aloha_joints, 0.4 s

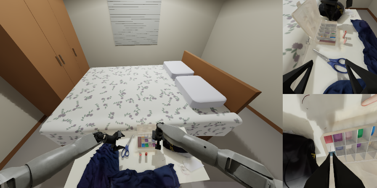R joints -33 -31 67 86 57 28 73, 503 -78 60, 4 -1 -100, 18 98 0, 7. L joints 30 60 -71 -87 31 -6 40, 468 210 103, 11 -78 -62, -99 -14 0, 89. Torso joints -171. Base. Camera 157 61 879, 77 0 -64, -1 -100 0
[0.532, 1.043, -1.232, -1.524, 0.549, -0.112, 0.699, 0.99, -0.582, -0.546, 1.165, 1.498, 0.994, 0.487, 1.276, 0.08, -0.171, 0.000, 0.000, 0.000]

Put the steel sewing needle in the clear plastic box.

[0.532, 1.043, -1.232, -1.524, 0.549, -0.112, 0.699, 1.00, -0.573, -0.633, 1.140, 1.664, 0.939, 0.454, 1.354, 0.59, -0.171, 0.000, 0.000, 0.000]
